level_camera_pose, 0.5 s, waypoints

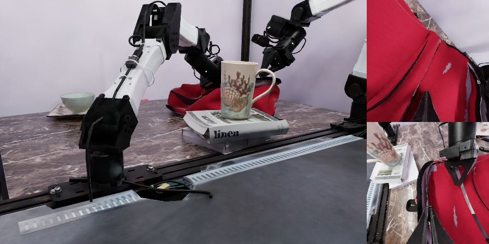R 265 113 1079, -65 69 -33, -38 7 92, 8. L 153 171 1130, 68 64 37, 73 -54 -42, 0. Camera 269, 0 25 97, 100 1 0
R566528520435569467462507592008 L538543532568564537573446458000

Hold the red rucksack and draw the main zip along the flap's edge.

R566529520436570468462508592000 L540532535571556544571448452000
